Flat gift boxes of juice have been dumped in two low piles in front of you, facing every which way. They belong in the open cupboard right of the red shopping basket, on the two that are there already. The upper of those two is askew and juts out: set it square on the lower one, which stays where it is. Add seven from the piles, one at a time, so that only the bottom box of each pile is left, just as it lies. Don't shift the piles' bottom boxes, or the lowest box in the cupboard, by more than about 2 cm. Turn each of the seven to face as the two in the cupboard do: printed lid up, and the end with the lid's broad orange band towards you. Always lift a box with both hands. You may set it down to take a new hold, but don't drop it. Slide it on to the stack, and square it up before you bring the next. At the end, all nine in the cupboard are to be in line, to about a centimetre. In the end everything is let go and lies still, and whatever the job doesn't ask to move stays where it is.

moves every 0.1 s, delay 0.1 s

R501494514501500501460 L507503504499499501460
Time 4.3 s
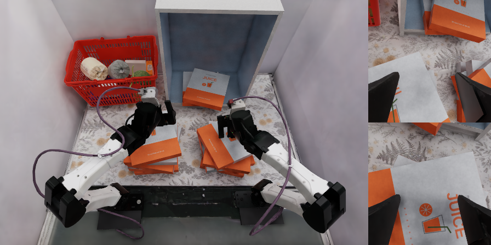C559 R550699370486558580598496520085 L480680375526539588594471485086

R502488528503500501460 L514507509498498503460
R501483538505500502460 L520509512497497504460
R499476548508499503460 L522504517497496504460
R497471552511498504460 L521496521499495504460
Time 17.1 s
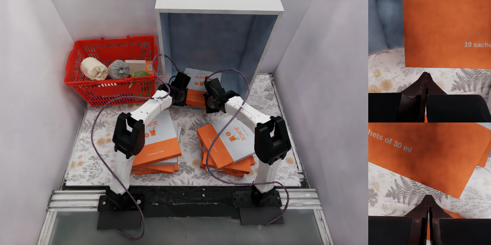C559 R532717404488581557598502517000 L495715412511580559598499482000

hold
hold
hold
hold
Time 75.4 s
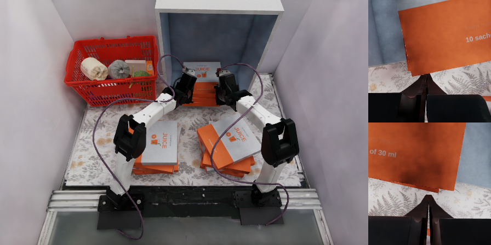C559 R543710413489570571599499516000 L502709415513568572598500482000

R477479483502497514500 L498467466502497483500
R471481484501496518500 L488466465501496480500
R468484485501496519500 L482473463498495480500
R467486483499496520500 L479478462496496480500
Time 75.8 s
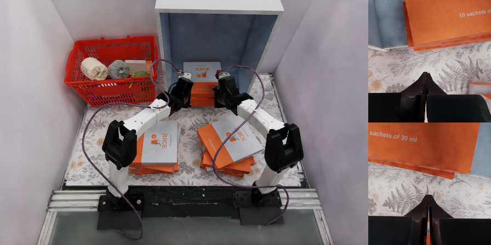C559 R537706408479568571598511518000 L500701403519564574598488485000

R467485481498496520500 L477483462495496480500
R467484479497495520500 L477488459494496480500
R468484477496495520500 L477490458493497480500
R468484475495495520500 L477490459492497480500
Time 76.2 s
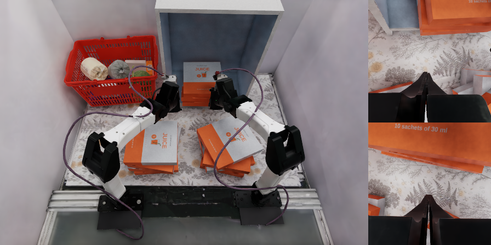C559 R528705403468566567594527519000 L490696393525562574596472491000

R470485475495495519500 L478493460491498481500
R471487474493495518500 L477498459489498482500
R473488473492495518500 L477503457487499483500
R474488473491495517500 L475508454485499484500
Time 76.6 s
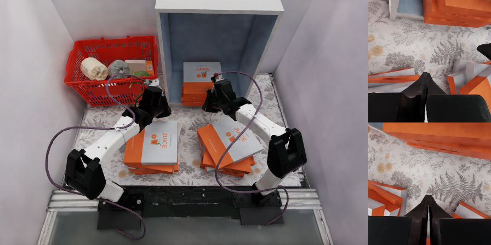C559 R521703398457565562590540519000 L482692386531560573591458496000

R481490478494496513500 L483510462486501488500
R481491475492496513500 L483510461485501488500
R480492471490496513500 L481510460485501487500
R479492469488495513500 L477512457484500486500
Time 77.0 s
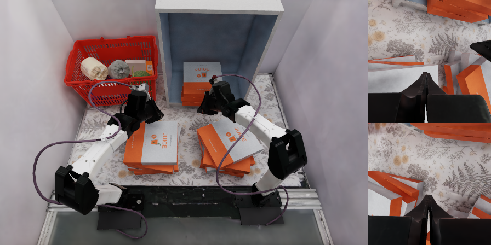C559 R515702392448565556583553516000 L474690377538560570584446501000

R478491466487495513500 L473510454484501485500
R478491464485495513500 L475509454484503485500
R479491464485495513500 L476512454483504485500
R478490463484495514500 L476514453481504484500
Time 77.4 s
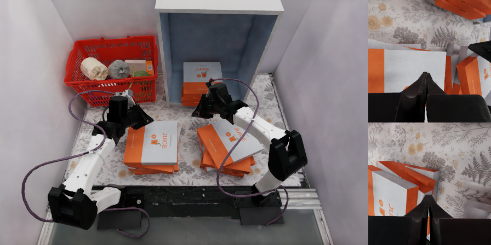C559 R508701384440565546577563512000 L461689370541560569576436510000

R478489463484495513500 L477515452481505484500
R480489464484495513500 L479514453481506483500
R480487464483494512500 L479512456481506483500
R480486464483494512500 L478509459481507482500
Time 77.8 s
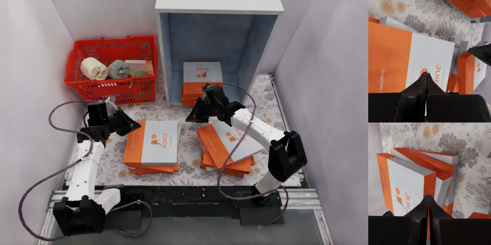C559 R501699377432564536569572504000 L448690362545562564567429520000

R481486465483494511500 L480506463482507482500
R480484465483494510500 L479504467483507481500
R481484465483494509500 L481503469485507480500
R482483468483494509500 L483503470486506480500
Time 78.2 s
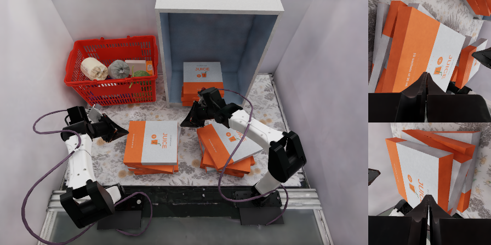C559 R495698368426563524564577494000 L435694357551565556559426533000

R486484475487495508500 L494500474489506483500
R491493485492496506500 L507502479494507486500
R495503491495497504500 L516503485498507489500
R497509494497497503500 L517506489499505490500
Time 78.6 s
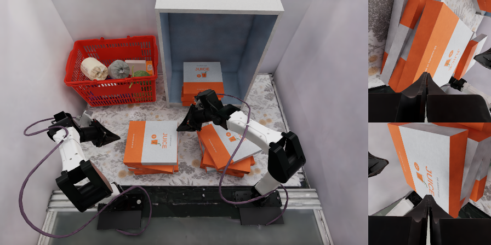C559 R492696364423562517561579488000 L429697353556566551555425537000

R498512494498497503500 L517508490498504489500
R499516494498497502500 L516509491497503489500
R498515494498497502500 L514507493498502490500
R498514495498497502500 L514507494498502490500
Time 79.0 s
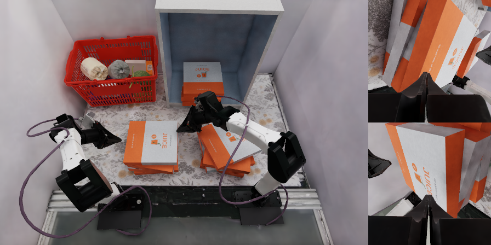C559 R492699363423561517560579487000 L430700352557566549555425536000

R498513495498497502500 L514506493498502490500
R498513497499498501500 L514504494498502490500
R499512499499499500500 L514502494497502490500
R499511500 L514501494497501490500
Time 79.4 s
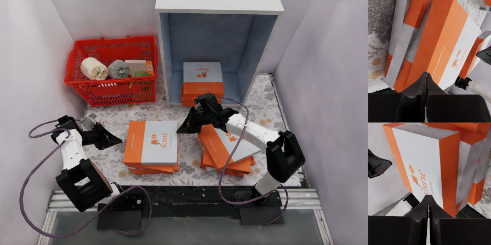C559 R492701363423561517560579487000 L430703352557565550556425535000

R500510500 L514499493497501489500
R500510499 L514499492497501489500
R500509498 L515498492496501489500
R501508498 L515498492496501489500
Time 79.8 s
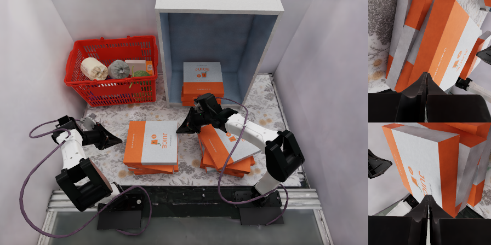C559 R492701364423561517560579487000 L430703352558565550555424535000

R501508498 L513498493496501490500
R501508498 L510497494497501492500
R501508498 L507497495498501495500
R500505498 L504498496
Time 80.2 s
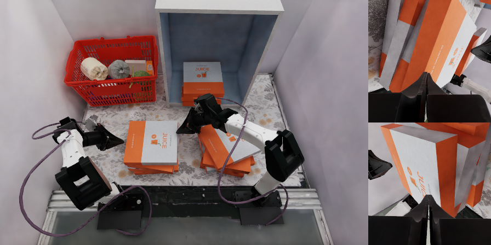C559 R492703364423561517560579487000 L432703351563561548549421536000

L502499498
hold
R500498499
hold
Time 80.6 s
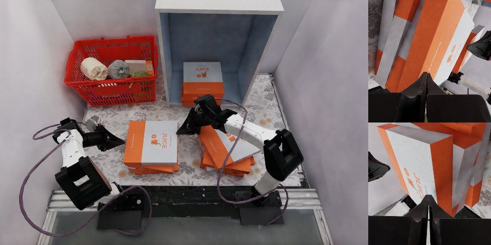C559 R492704364423561516560579487000 L433702351564561548548421537000

hold
hold
hold
hold
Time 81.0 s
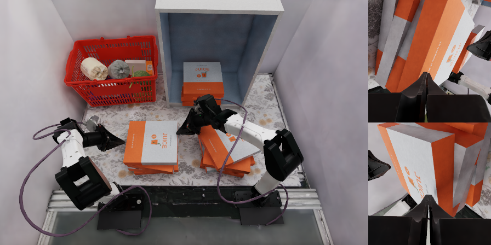C559 R492704363422561516560579487000 L433702351564561548548421537000

R501500501501500499540 L499501500500500501540
R501500501501500499540 L499501500500500501540
R501500501501500499540 L499501500500500501540
R501500501501500499530 L499501500500500501530
R501500501500500499527 L499501500500500501526
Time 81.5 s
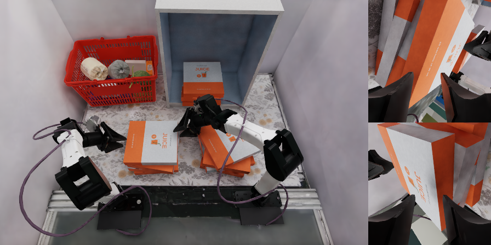C559 R492704363422561515560579487051 L433702351564561548548421537053

R500500500500500499516 L499501500500500501515
R500499500
hold
hold
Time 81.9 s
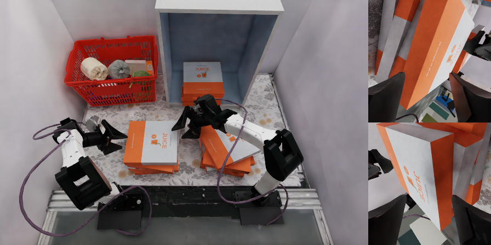C559 R492704363423562515560579487068 L433702351564561548548421537068

R499498502
R488490505503501502500 L511499499
R476483508505500504500 L522498499500499501500
R474483504503496504500 L525494496500496497500
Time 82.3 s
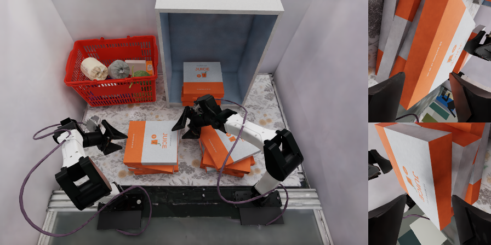C559 R491704363423562515561579487068 L434703350564561547549421537068

R476486498500491504500 L519489495502492493500
R481491507497489503500 L514489486499487491500
R479490517497485505500 L519490476496486487500
R473490524498482506500 L527493467491491491500
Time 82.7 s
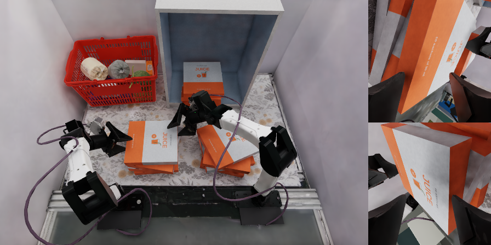C559 R486702367423563510562578491068 L438702347558561554549421536068

R470489522499480507500 L533496464487496496500
R469489513499480506500 L533494471485502502500
R471490505498481506500 L530491479486506508500
R489492504498487503500 L510492484488503507500
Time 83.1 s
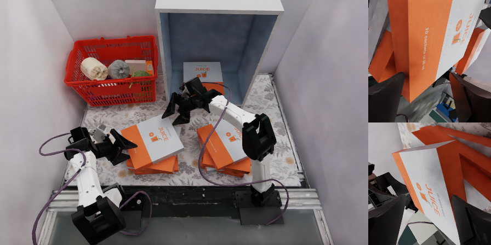C559 R478701380421561503561579500068 L447702338556569547555427541068

R506493507499494500500 L490492488490499506500
R517488504500499500500 L479491494493495503500
R520484504501503502500 L479491496495498503500
R524478493500509504500 L482483508499504500500
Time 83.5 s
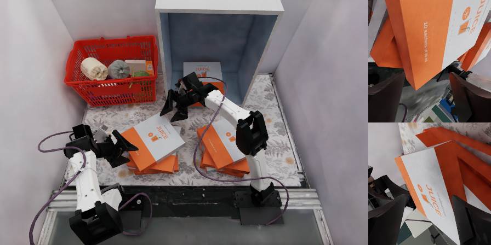C559 R479701383421562500562579502068 L444700335552575542558433547068

R526471477500513506500 L482476519502507498500
R522464471501514507500 L483474524504508496500
R514456470505515509500 L489475529505509495500
R507459470506516510500 L494476531505510494500
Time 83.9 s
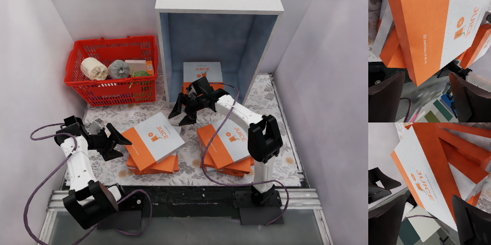C559 R488698376422562506562578494068 L438696341554575538560434545068

R505473467503515508500 L498475531506509495500
R503479465501516508500 L499477537506509495500
R503480468502518509500 L501481540506508495500
R503482470502519509500 L501482542506507495500
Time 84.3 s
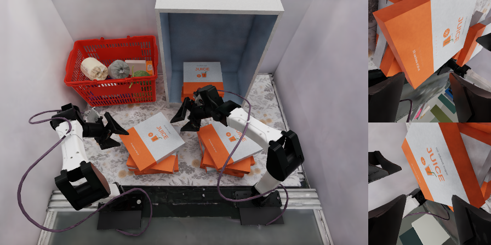C559 R491691364420558518557581489068 L436692351559572536561431538068

R501483468502520509500 L504485545506506494500
R499483469502521509500 L507486547506505494500
R498487472501520509500 L508487545506505494500
R496492472501522509500 L513490547506505493500
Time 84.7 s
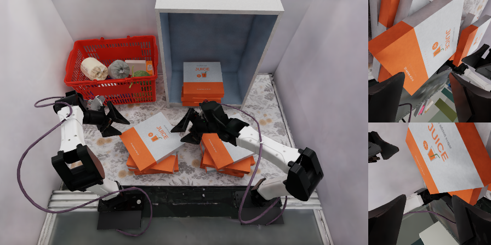C559 R492689349421554530551584482068 L436690364565569531562428531068

R493495472501524509500 L516493547505505493500
R493498476501523508500 L517494542505504493500
R489504482501524508500 L521497539505504493500
R486510490501525507500 L523499535505504493500
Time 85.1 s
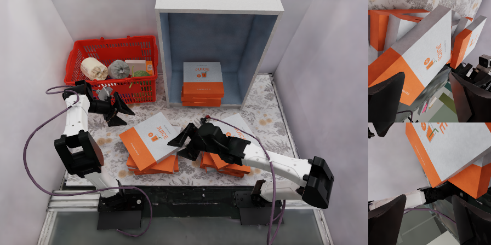C559 R488690337425551542546586477068 L441691375569566528561425525068

R485515492501524506500 L524500533505504493500
R490516500500519505500 L518506523502502494500
R497516509500516505500 L511510514500500494500
R502512514500512505500 L505510507500498495500
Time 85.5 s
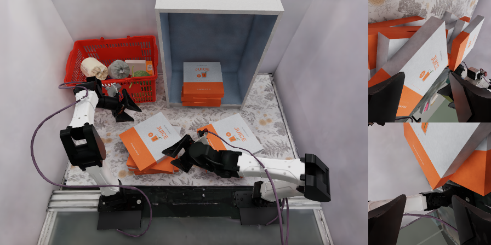C559 R484694331430550551542587473068 L446694381572564525561424522068

R502512510501509504500 L505513504499498495500
R501512508500506504500 L504513504499498495500
R501513506500505503500 L503509505501498496500
R501512504500504503500 L501506506502499496500
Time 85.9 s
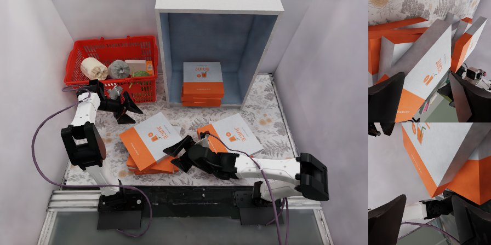C559 R484698334432549555539587471068 L446699380573564525560423523068

R501511504500504503500 L500505506502499497500
R501510504500504503500 L499504506502499497500
R501511504500503502500 L498507505502499497500
R501510503500503502500 L498507505502499497500
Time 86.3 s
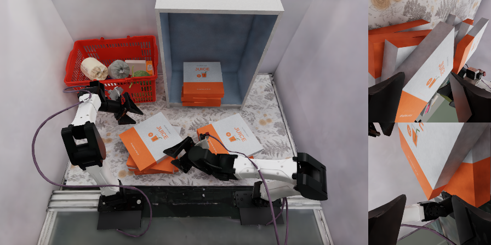C559 R484700334432548556538588471068 L446701381573564525560423522068

R502508503500503502500 L498505505502499497500
R502507503500503502500 L498502505502499497500
R502505503500503502500 L499501505502500497500
R502505503500503502500 L499501504502500497500
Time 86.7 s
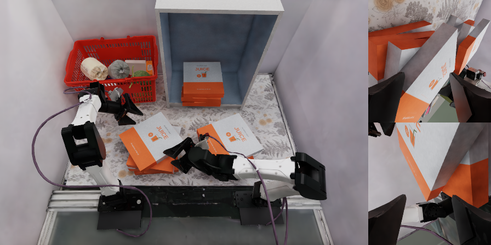C559 R484701334432548556538588471068 L446702381573564526560423522068

R502505503499503502500 L500501503501500497500
R503506503499503501500 L500500502
R502505502
R501502502
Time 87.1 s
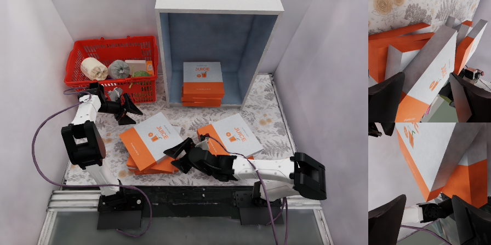C559 R485702334433548556537588470068 L446703382574562527558421522068

hold
hold
hold
hold
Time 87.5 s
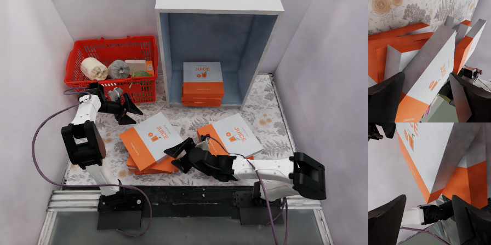C559 R485702335433547557536588469068 L446702382574561527557421521068

hold
R493493510501502502500 L503496495503501495500
R485485520501504504500 L506492490506503491500
R484484521502504504500 L506492490506503491500
R481478522502505505500 L508488489507503489500
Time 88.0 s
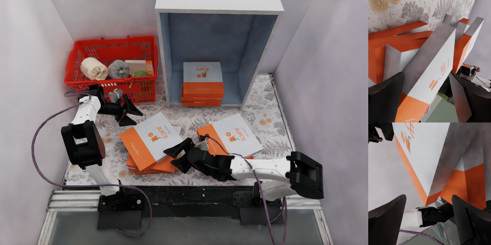C559 R483704336435548558537587468068 L446703380577558526554418521068

R481474521503504506500 L510485489508504488500
R485473521503506507500 L510485486504501489500
R490474521504507507500 L510483485501499490500
R493471512504506508500 L506484478498494491500
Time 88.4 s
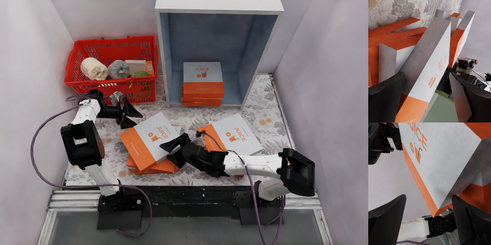C559 R480702341436547561534588468068 L447703379583548528545412516068

R493466508505507509500 L503484469495490490500
R493469502504507508500 L496487457491487493500
R495472498503507506500 L492491449487486495500
R495472500502506506500 L499491458486490495500
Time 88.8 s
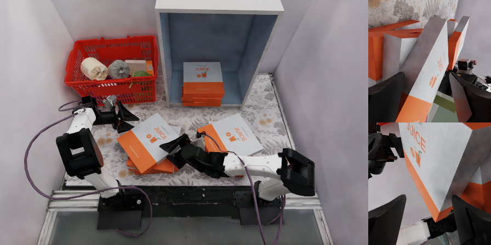C559 R480702340437547563534588468068 L443703373580545539543411516068

R493474498501505506500 L501492455485494498500
R491474495501504507500 L501493451483497501500
R491474496501503507500 L504494455483498500500
R489476494501502507500 L503490454484502505500
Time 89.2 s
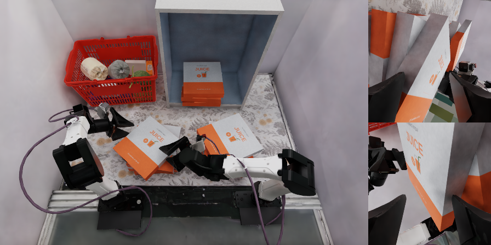C559 R479702338440547564534588467068 L438702365575549544544413523068

R487478492500502507500 L501487457486505510500
R499483486500500503500 L493487469488505509500
R512488480499498500500 L484487483490504508500
R513489485 L487489490493502505500
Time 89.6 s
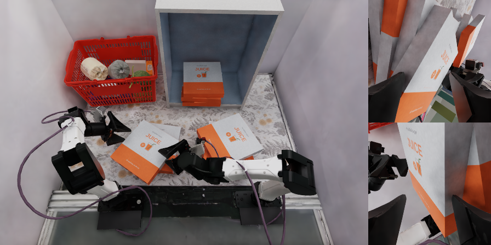C559 R479702334439547564533588466068 L435700358571559538552419528068

R514483485505497501500 L487489494495498506500
R510482486510496501500 L491487493496495507500
R506487478517496501500 L488490490496490508500
R503485473522496502500 L486494488497486509500
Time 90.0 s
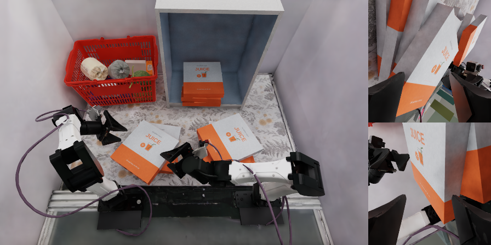C559 R482699329437544564533590470068 L432699358569562538553421531068

R497493469524498503500 L486499485498482505500
R492499470524500503500 L487506485499480501500
R492498482519502503500 L490507490499484499500
R490504484516504504500 L489509493501483497500
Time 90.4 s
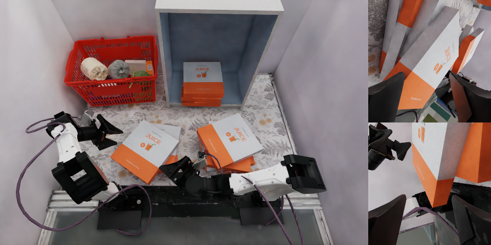C559 R480702316432529567534594493068 L427700353560564549549423541068

R489503483514505507500 L489510494505483496500
R481498476510505512500 L489512492508481493500
R476494474505505515500 L488510493512481491500
R476491479500506516500 L489508496516484492500
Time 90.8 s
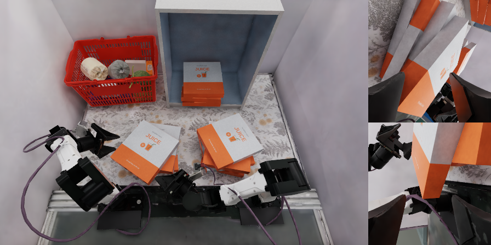C559 R476707310432520571530595502068 L424704350554559560538420546068

R477487482497506517500 L490507497518486492500
R481484487496505515500 L493502500516491496500
R485490490496504511500 L494500501516494497500
R488494492496503508500 L495498502515495497500
